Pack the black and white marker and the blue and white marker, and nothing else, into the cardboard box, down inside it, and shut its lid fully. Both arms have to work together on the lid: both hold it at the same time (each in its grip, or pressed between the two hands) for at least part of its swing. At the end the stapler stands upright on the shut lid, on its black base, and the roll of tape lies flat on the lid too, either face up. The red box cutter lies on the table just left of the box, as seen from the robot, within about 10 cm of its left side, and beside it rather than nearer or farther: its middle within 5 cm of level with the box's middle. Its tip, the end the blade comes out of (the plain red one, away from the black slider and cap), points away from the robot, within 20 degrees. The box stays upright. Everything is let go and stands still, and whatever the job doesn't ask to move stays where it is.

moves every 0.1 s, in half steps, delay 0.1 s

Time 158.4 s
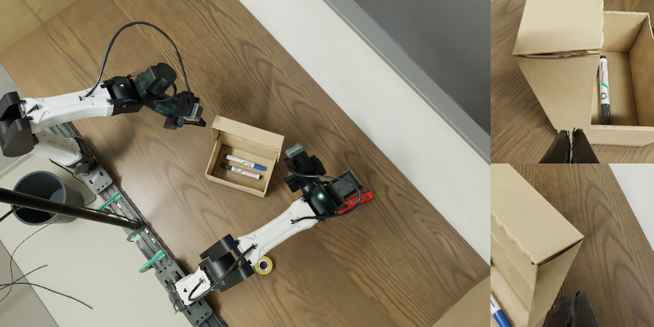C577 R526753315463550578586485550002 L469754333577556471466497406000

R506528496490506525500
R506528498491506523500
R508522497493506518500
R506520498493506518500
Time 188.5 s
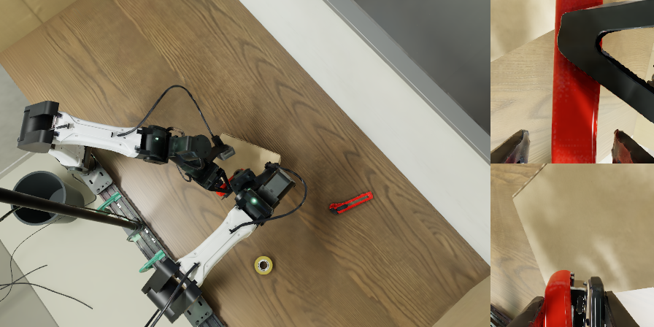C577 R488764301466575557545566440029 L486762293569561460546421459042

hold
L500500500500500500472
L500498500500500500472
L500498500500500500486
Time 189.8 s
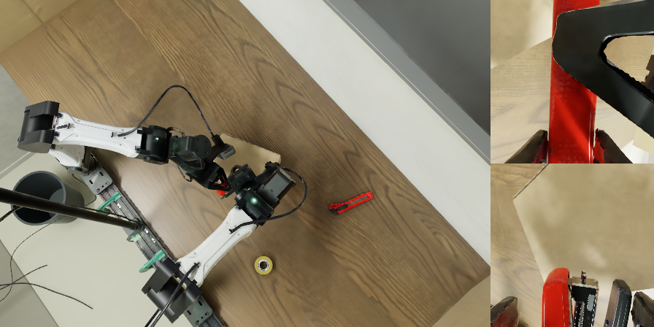C577 R488764301466575557545566440059 L487762294569561461546421459023

R517458457500502498500
R528448442500504494500
R525454452501502492500
R523476448497506486505
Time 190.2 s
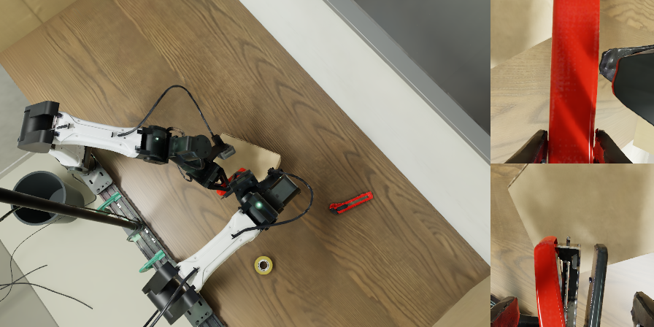C577 R489760295465577554542564436059 L487762294569561461546421459023

R520502435489512483505
R517518425483516485500
R512538411475520488500 L498502504502500504500
R512550405469522488500 L499504510508498507500
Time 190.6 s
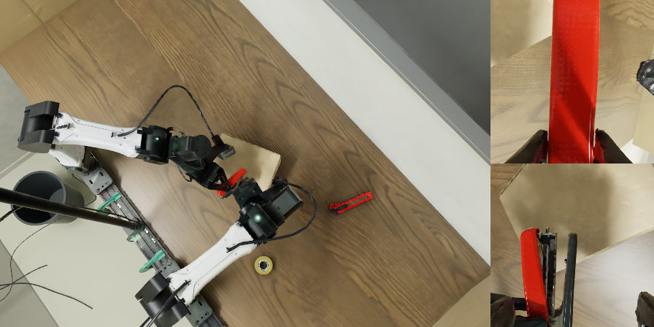C577 R493758287476581553543558431064 L486762294569561461546422459023

R512550409471520490500 L501502510508498507500
R514550409471522488507 L511494519516494507500
R514552405469524488507 L514498527525492510500
R512548411471522488500 L516502529529492510500
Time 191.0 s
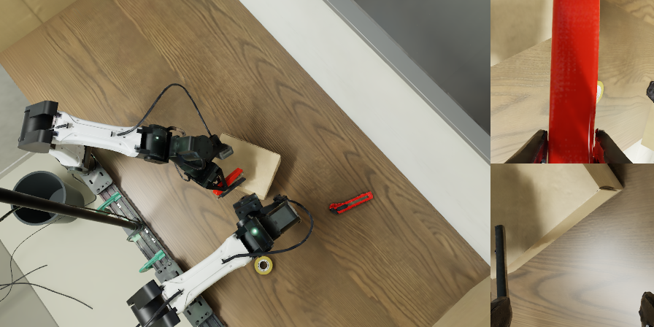C577 R495763277484588546540548422068 L484764295564568463553427457023

R514548407469524488500 L518506535533492510500
R514550403469526488500 L517508539535490514500
R510548409471526490500 L517506539533490512500
R510548407469526488507 L517506541535490512500
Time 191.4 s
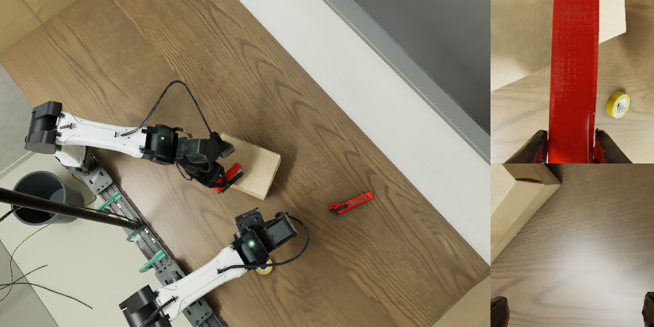C577 R498769266495593536534535413070 L484766298557578475562439451023

R510550403469526488507 L515508543537490514500
R508548407469526490500 L515508539535492514500
R508548403469526490500 L515508543537490516500
R508548401467526490500 L513508545539490518500
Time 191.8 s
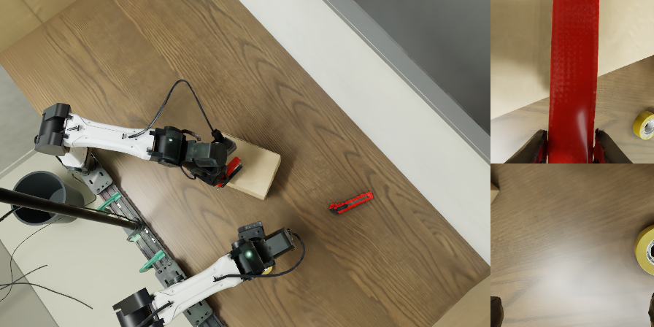C577 R501776254506597524525522406076 L483768303547588490571456446023

R502542412471524492500 L515506541535490512500
R499538424474520494505 L515508545537490514500
R497534430478518493505 L511510551541488521500
R492526444482514497500 L512514555546486523500
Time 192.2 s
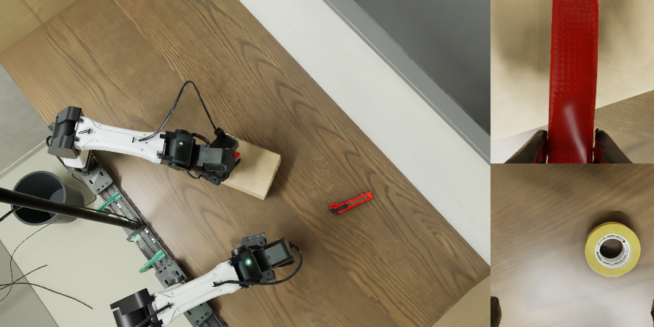C577 R503780245512598513517510402081 L483769308535593506578474443023

R489520459486510499500 L514514555545486521500
R488514471490508501500 L511508543535488512500
R486514473492508503500 L512510535528492504500
R486514475494506502500 L510512529522494503500
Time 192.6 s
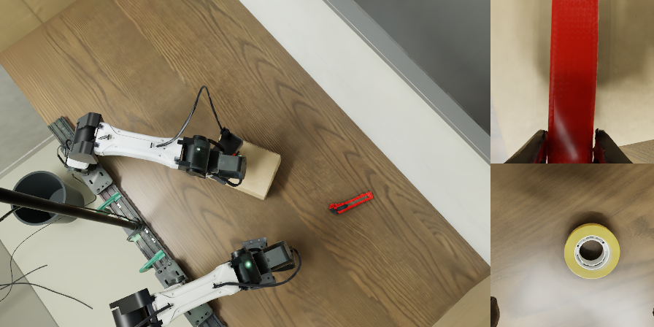C577 R504781243514599509516507401081 L483772313525594522582491443023

R486514477494506502500 L508516526518494505500
R489512481494506502500 L505516522516494505500
R493508488 L505516520514494503500
R497504492 L505516516512496501500
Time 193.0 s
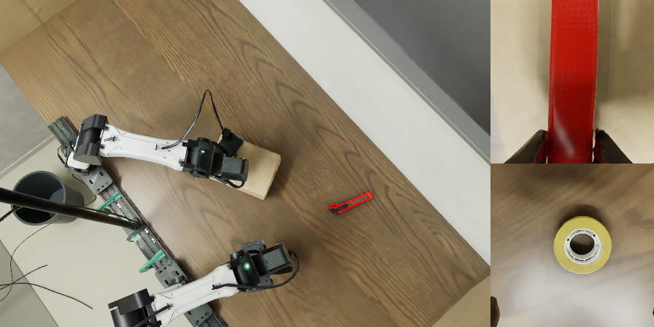C577 R502782241513599507513505401081 L484775314523594526583495444023

R498502496 L505518514510498501500
L505518514510498501500
L501520514510498503500
L499520514510498503500
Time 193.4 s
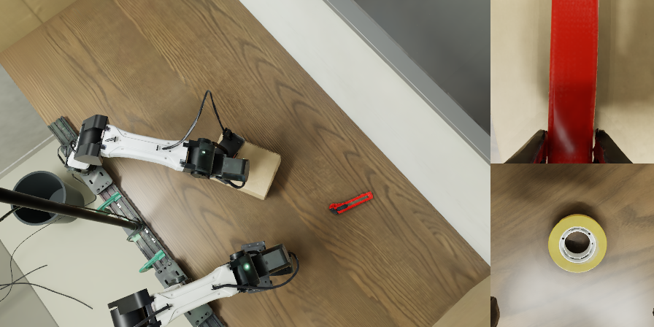C577 R502783240513599506512504401081 L484775315524593526583494444023

L497518514510498503500
L495518514510498503500
L495518514510498505500
L497514512508498503500
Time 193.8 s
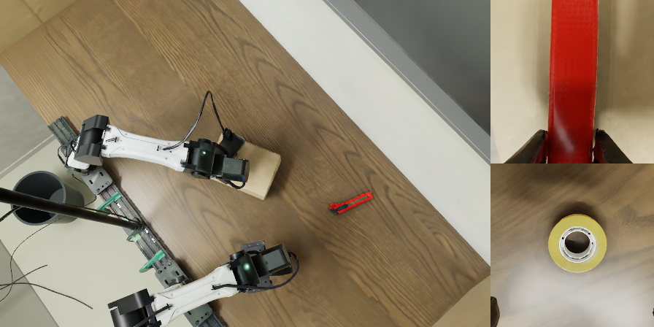C577 R502783240513599506512504401081 L484776315524593528583495444023

L499510508506498502500
L498506506
L498506504
L498504502
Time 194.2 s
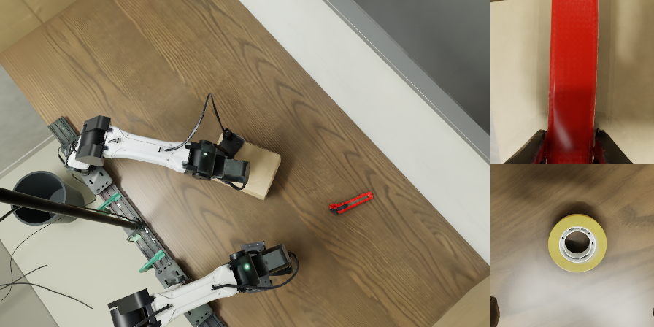C577 R502783240513599506512504401081 L484776316523592531583498445023

L498504500
L498504500
L498504500
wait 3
R504516500 L498502500498500502522
R508534499 L498502500498500502522
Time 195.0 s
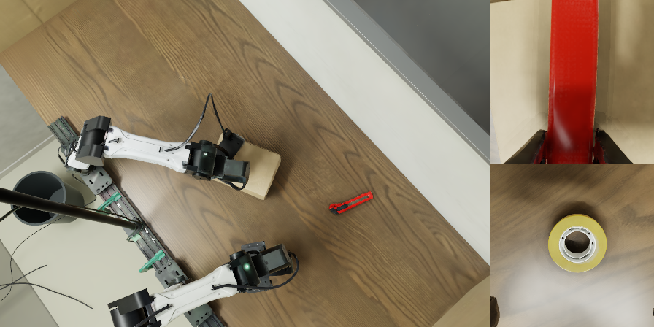C577 R502783240513599506512504401081 L484777316523592531583498445027

R512560499 L500500498498500500513
R514578499 L500494498
R508572497 L502492498
R506568498 L502480496
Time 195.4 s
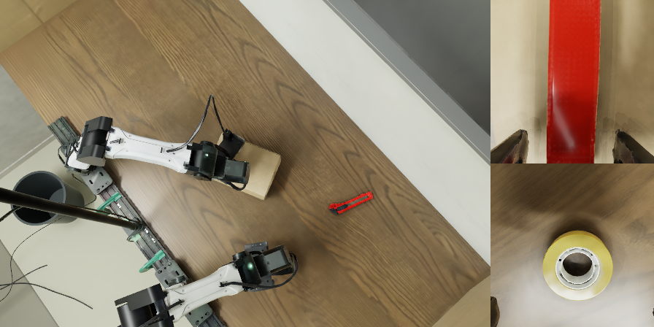C577 R505794240514599506511505401081 L484778316522592531583499445044

R508560499 L500468496
R504548500 L506466496
R498536498500496504500 L514452495499500492500
R502526500 L514446493499500492500
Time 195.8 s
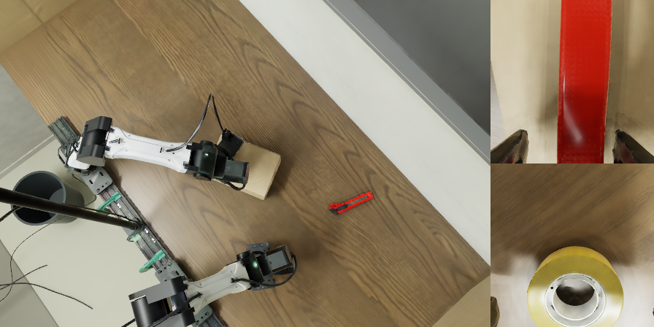C577 R506801240514599506510505401081 L482777316520593531583501445044

R502524502 L514446493499500492500
R500522502 L514452493499500492500
R500518502 L514460493499500492500
R500514502 L512464493499502492500
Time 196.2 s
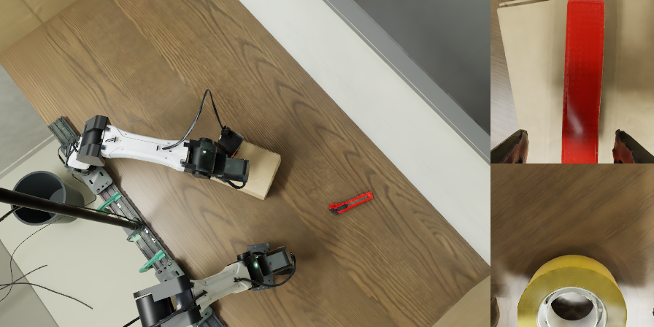C577 R506804240514599506510505401081 L483771316520593531584500445044

R500510502 L512466493499502492500
R500508502 L509464491500502494500
R500506502 L511460491499502492500
R500506502 L511466491499502492500
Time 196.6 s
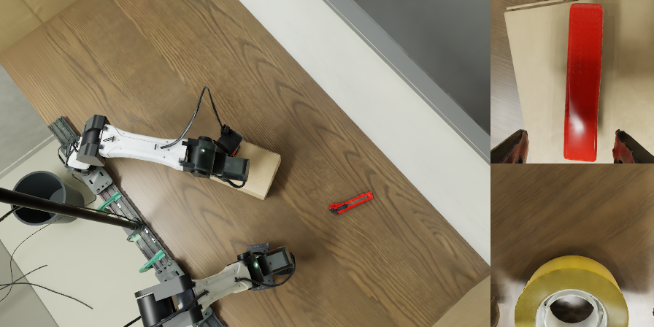C577 R506804240514599506510504401081 L483768316520593531584500445044

R500506502 L509476491500502494500
R500506502 L509480491500502494500
R500504502 L511480491500502494500
L512482493500502494500
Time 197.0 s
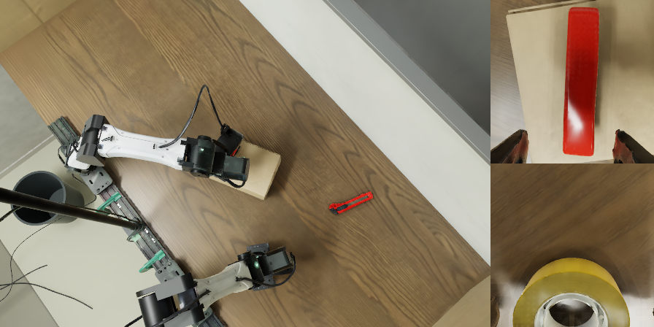C577 R506805240513599506512504401081 L483767316520593531584500445044

L512482493500502494500
L508488495
L504494496
hold
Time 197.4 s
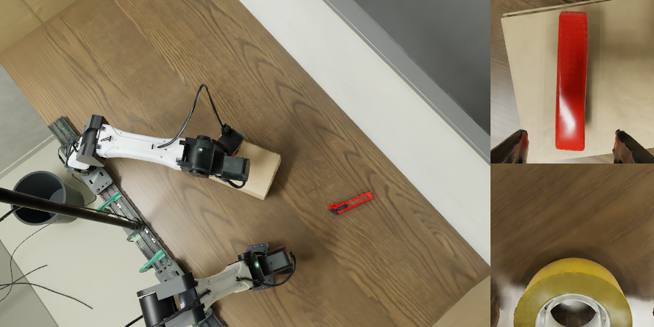C577 R506805240513599506512505401081 L484765315523592531583498445044

hold
hold
hold
R500498500500500500467
R500498500500500500467
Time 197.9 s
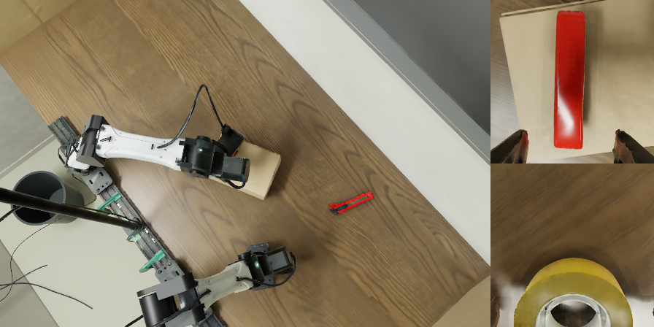C577 R506805240513599506512505401072 L484765315523592530583497445044

R500498500500500500484
R500498500500500500494
R502498500500500498494
R502498500500500498494
R500480500500500500505 L485496513504500498500
R500462500 L471492524508500495500
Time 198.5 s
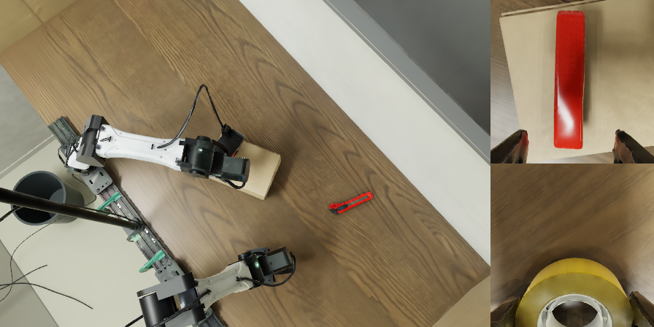C577 R506805240513599506512505401055 L484765315523592531583498445044

R505440520 L445486542514502493500
R523422545503502490500 L433466554515502485500
R532416558505504486500 L432452559517504481500
R524422569503506486500 L430456563519504483500
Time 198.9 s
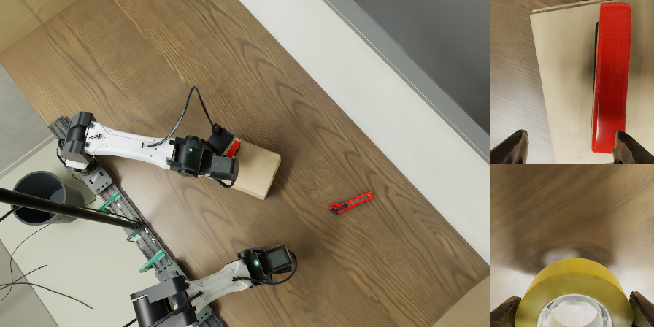C577 R503798242508600505513504401055 L475765319527590535582498443044

R519426573503510488500 L426470569521504487500
R517426577503512488500 L420480571523504488500
R520444555503512488500 L441482556517502491500
R520446555501514490500 L441482554517502491500
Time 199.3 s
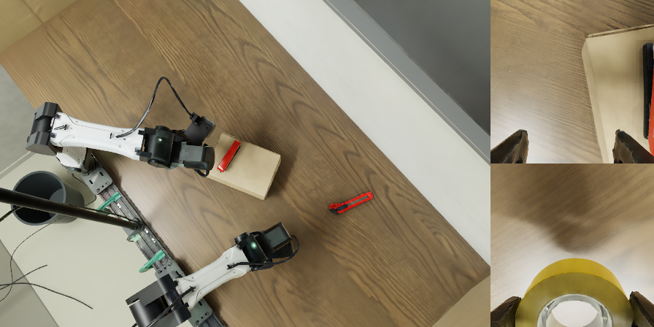C577 R503789253510599507512505401055 L465761328534584543581497442044

R512446559499512492500 L438488558519502489500
R513438575499512492500 L422490567521504491500
R514452557501510490500 L441486552518502493500
R514456557501512490500 L441488552518504493500
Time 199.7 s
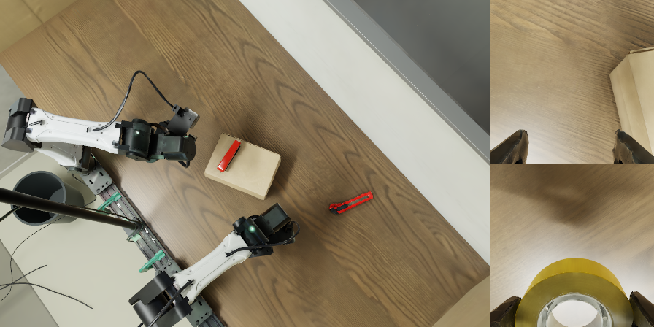C577 R503783261510599505509504401055 L457760334539579548581496441044

R508456564499512492500 L435498554517504491500
R509450582499512492500 L418500563521504491500
R510460563501510492500 L439494548518504495500
R510466563501512492500 L441496546518504497500
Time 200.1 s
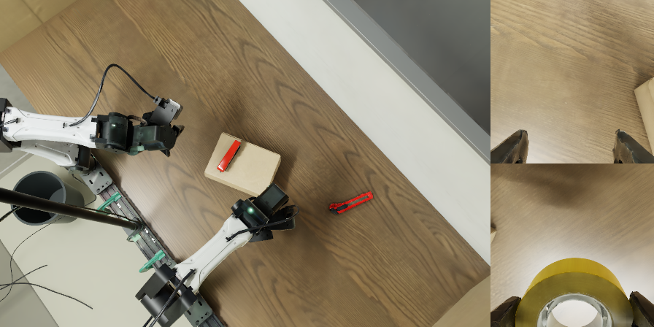C577 R503778272511599505506505400055 L447757342545572553580495440044

R505468570499512492500 L437504552520504495500
R504468588501510492500 L422506559522504493500
R506472566503510492500 L441502544518504497500
R506478564501510492500 L442504540516506499500
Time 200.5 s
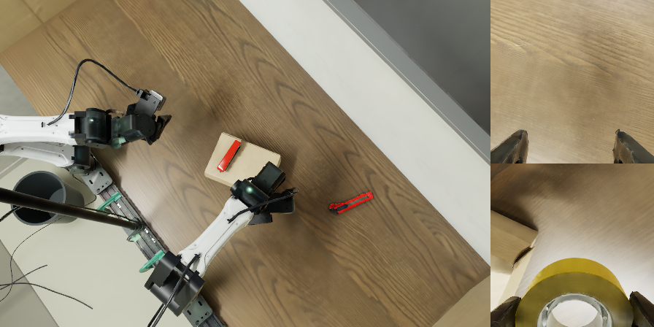C577 R503775283511599505503504400055 L438756350550564559579495439044

R505482572499510492500 L439512546518506497500
R502484592501510492500 L423512551520508495500
R502486568501508492500 L446510532514510499500
R502488566501510492500 L452516527512514501500
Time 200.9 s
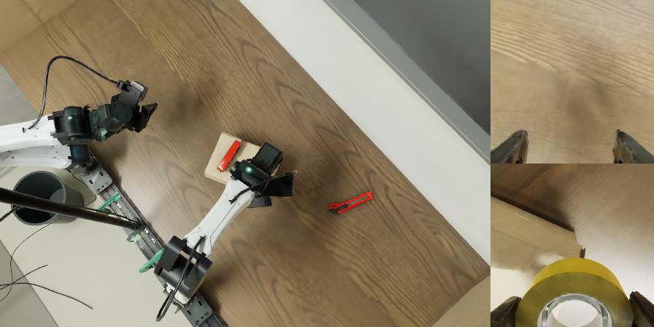C577 R502775293511599504500504400055 L428755358551556565580495440044

R502488568501510492500 L456518529512514499500
R501490576501508492500 L450522529512514499500
R500490564501506492500 L467516518512516499500
R501498548501506492500 L479518509508518499500
